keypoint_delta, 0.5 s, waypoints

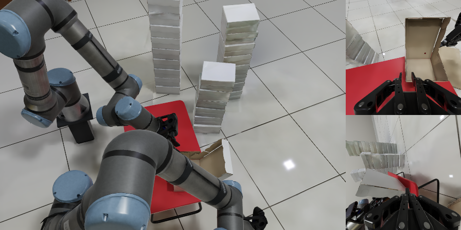R 165 1041 408, -26 48 84, 1 87 -50, 1. L 12 991 584, 53 85 0, 1 0 -100, 32. Camera 1088, 0 80 60, 100 0 0

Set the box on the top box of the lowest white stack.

R500500500500504498500496502 L522536501500499504500499495
